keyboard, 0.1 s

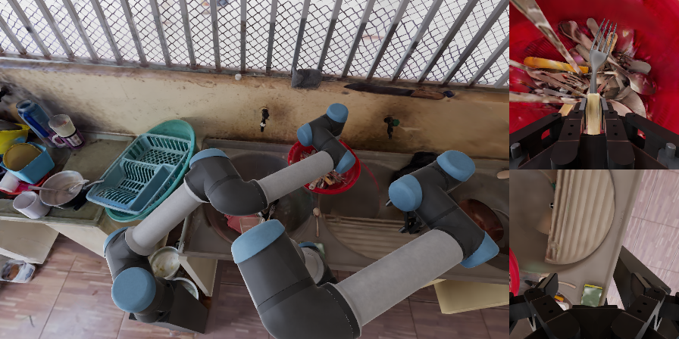R 474 779 348, -4 100 -2, 15 -2 -99, 85. L 332 944 712, 6 100 5, 23 -6 97, 15. Camera 1072, 2 83 56, 100 -2 0

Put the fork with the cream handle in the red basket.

L> d2 f3 w1 q1 x14
